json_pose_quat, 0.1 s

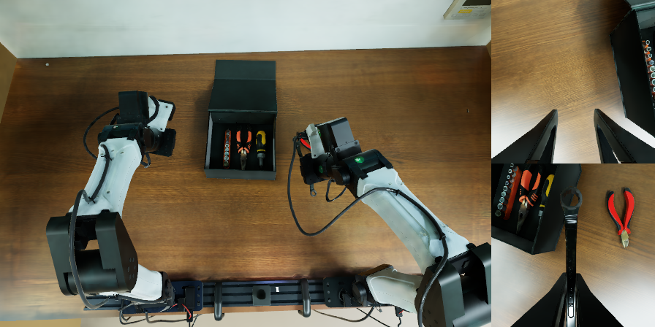R 304 -120 126, 34 28 -90, 27 -94 -19, 10. L 389 248 125, 40 -10 -91, -24 -97 0, 39. Camera 23 35 914, 35 0 -94, -3 -100 -1
{"right": {"position": [0.304, -0.120, 0.126], "rotation": [0.122, -0.967, -0.114, -0.191], "gripper": 0.010}, "left": {"position": [0.389, 0.248, 0.125], "rotation": [0.025, 0.970, -0.120, 0.208], "gripper": 0.039}}

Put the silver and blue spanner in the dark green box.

{"right": {"position": [0.330, -0.092, 0.150], "rotation": [0.122, -0.965, -0.072, -0.222], "gripper": 0.000}, "left": {"position": [0.388, 0.247, 0.124], "rotation": [0.027, 0.970, -0.121, 0.208], "gripper": 0.040}}
